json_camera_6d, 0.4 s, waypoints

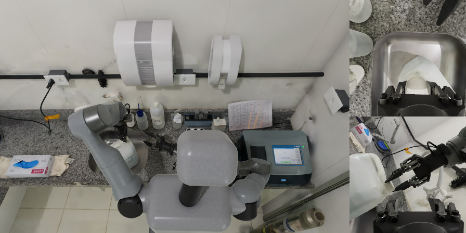R -172 123 1233, -90 -34 27, 18 -86 -48, 64. L -298 136 1286, 1 56 83, 5 83 -56, 41. Camera 1265, -2 -56 -83
{"right": {"position": [-0.172, 0.123, 1.233], "rotation": [-0.398, 0.377, -0.836, 0.185, -0.860, -0.476], "gripper": 0.064}, "left": {"position": [-0.298, 0.136, 1.286], "rotation": [0.998, -0.051, 0.021, 0.054, 0.826, -0.561], "gripper": 0.041}}

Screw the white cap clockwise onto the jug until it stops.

{"right": {"position": [-0.173, 0.123, 1.231], "rotation": [-0.187, -0.240, -0.952, 0.398, -0.905, 0.150], "gripper": 0.065}, "left": {"position": [-0.279, 0.150, 1.276], "rotation": [0.983, 0.138, -0.118, -0.180, 0.816, -0.550], "gripper": 0.000}}
